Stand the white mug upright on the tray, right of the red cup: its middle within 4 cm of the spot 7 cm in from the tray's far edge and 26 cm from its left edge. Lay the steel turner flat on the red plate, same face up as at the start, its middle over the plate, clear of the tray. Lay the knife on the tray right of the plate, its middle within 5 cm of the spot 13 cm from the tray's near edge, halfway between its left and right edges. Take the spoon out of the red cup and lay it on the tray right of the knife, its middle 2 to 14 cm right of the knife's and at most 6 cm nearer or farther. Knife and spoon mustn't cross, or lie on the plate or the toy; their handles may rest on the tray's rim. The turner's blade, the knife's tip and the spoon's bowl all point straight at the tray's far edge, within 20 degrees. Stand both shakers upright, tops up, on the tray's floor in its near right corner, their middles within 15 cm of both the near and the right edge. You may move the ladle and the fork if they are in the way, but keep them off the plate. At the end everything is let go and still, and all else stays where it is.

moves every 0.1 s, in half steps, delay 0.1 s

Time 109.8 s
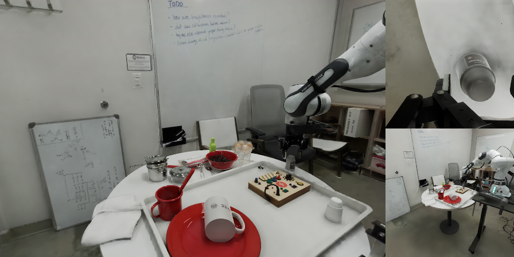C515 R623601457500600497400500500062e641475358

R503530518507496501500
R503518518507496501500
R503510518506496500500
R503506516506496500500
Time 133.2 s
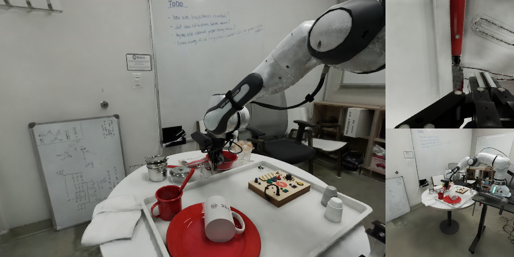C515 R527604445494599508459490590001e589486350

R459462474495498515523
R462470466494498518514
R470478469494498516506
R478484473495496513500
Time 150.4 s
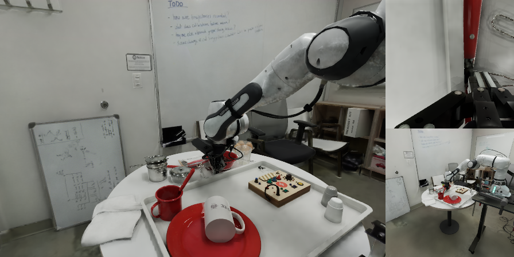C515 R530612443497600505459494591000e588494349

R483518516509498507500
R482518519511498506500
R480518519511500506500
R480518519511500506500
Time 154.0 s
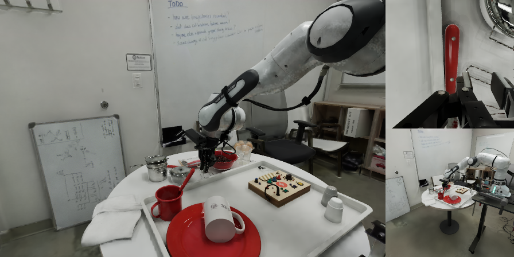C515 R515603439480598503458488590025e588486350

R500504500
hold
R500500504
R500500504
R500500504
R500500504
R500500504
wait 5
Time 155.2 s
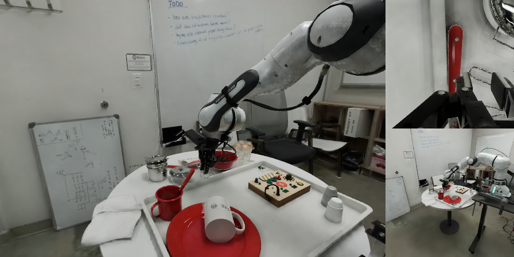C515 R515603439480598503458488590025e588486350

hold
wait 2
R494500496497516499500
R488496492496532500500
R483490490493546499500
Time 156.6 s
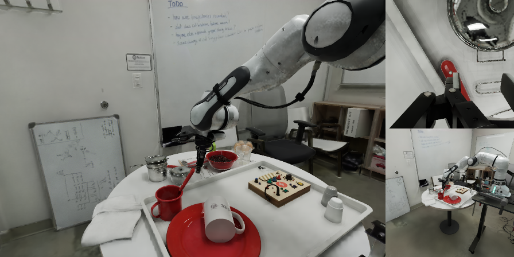C515 R508600436481598505513497599051e582485346

R487488484488556497500
R490498487488552497500
R490506487488546497500
R492522492490540496500
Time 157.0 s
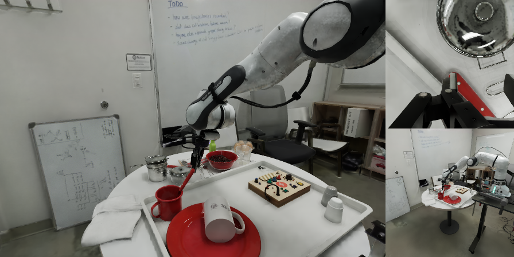C515 R505599434483598505537502593050e580485345

R492536497492536497500
R496544500495526498500
R496544502497518497500
R496540502497512499500e492564486
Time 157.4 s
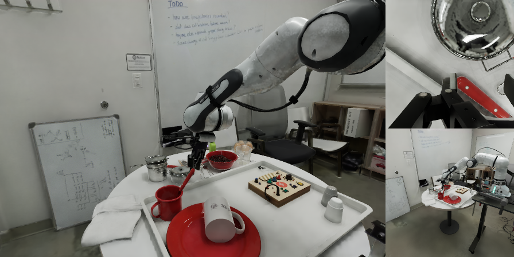C515 R505603434484599503548505588050e578490344

R497534503499508498500
R496530500
R497528497
R498522496
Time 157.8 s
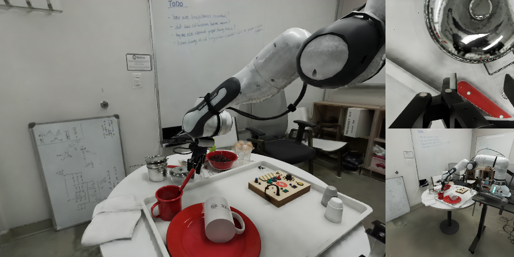C515 R504607433484599504550505586050e578495342

R502522499
R502522499
R502518499
R502520499
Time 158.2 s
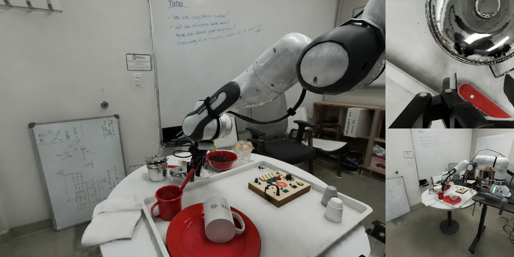C515 R504610433485599504550505586050e578497342

R502522499
R502518499
R502514499
R501508502
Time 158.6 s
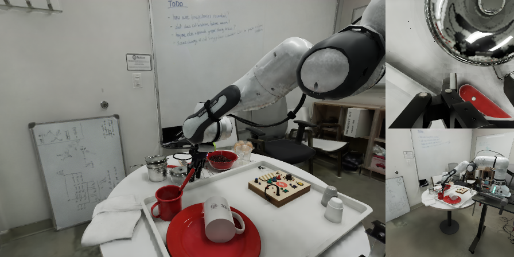C515 R505612433485599504550505586050e578499342

R501504502
R501504502
R503506501
R502506499
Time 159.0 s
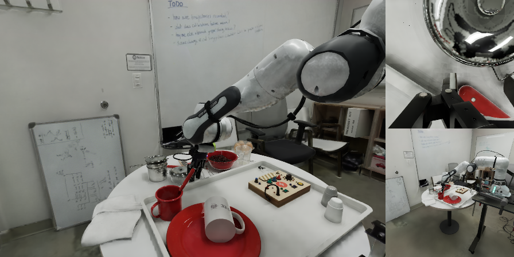C515 R505612433485599504550505586050e578501341

hold
hold
hold
hold
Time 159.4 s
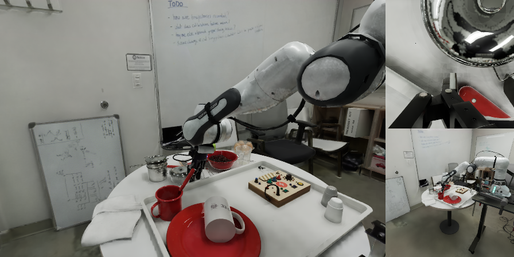C515 R505613433485599504551505586050e578502341

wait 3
R503500501
R505500502
R505500507503498503500
R505502511506496504500
R504502514508492508500
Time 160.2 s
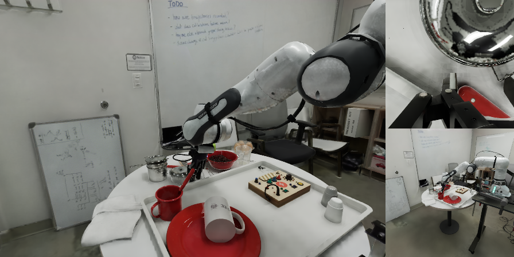C515 R505612433485599504551504586050e578502341

R503502516510488509500
R503502518511486511500
R503500516510484513500
R500498515509482516500
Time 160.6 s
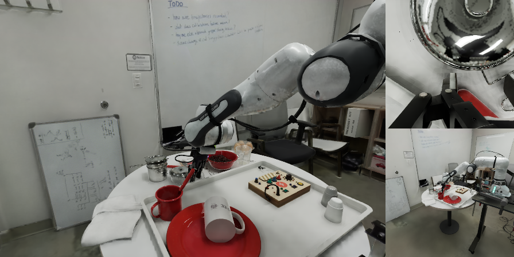C515 R505613436482598508549501587050e579502342

R499498513509480516500
R500498506505484513500
R500498504505484513500
R497498503505484513500
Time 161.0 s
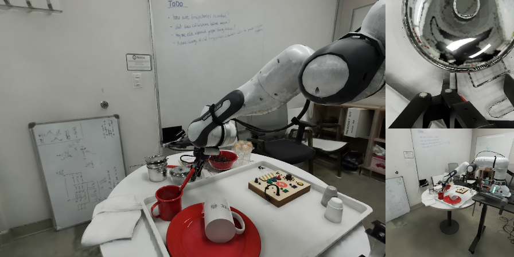C515 R505613440476596511543501590050e581502343

R497498503505484513500
R497498503505484511500
R496498500504488509500
R495498498505492507500
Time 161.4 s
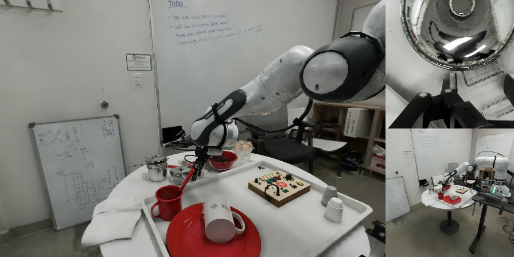C515 R505613441472595511538501592050e582502344

R494498496505494507500
R492498492504494505500
R492498492502494506500
R496498491
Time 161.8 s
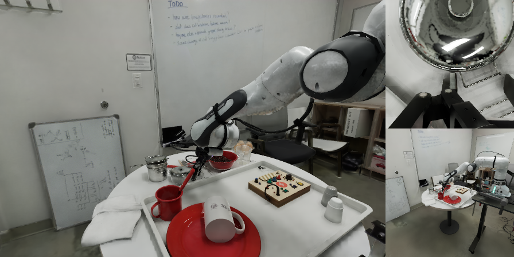C515 R505613441470594513537500593050e582502344

R499498492
R503498492
R503498492
R504498494
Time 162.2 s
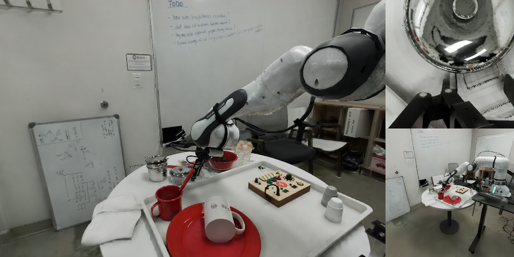C515 R504613441468594512536500593050e582501344

R502500495
hold
hold
hold
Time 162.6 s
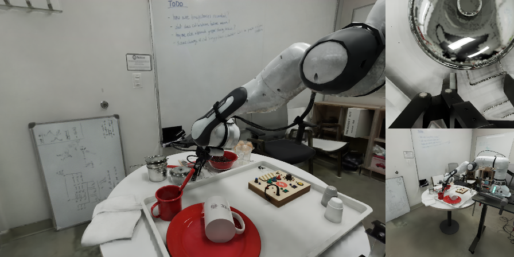C515 R505612440468594511535500594050e582499345

hold
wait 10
R503486501
R508472499
R511460491495504493500
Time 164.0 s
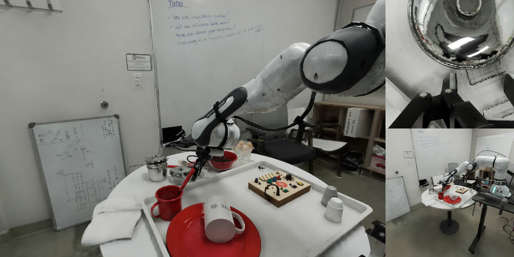C515 R505612441468594513536500593050e582498345

R517452480488506488500
R519446468478514479500
R523444456471520471500
R519458462476518473500
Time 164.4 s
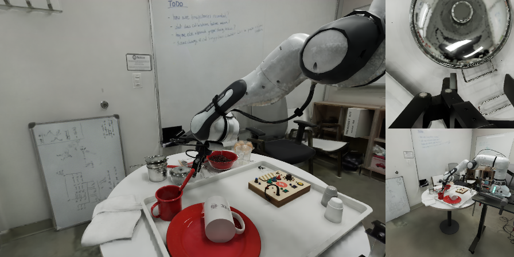C515 R506606439473596508539504592050e581493345

R514472472485512480500
R515488483492508486500
R517500489495506489500
R518502490496504491500
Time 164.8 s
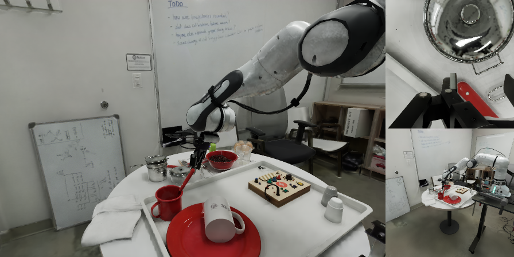C515 R505602437477597504543506590050e580490345

R516500491496504491500
R511498491497502493500
R508496492
R505494496
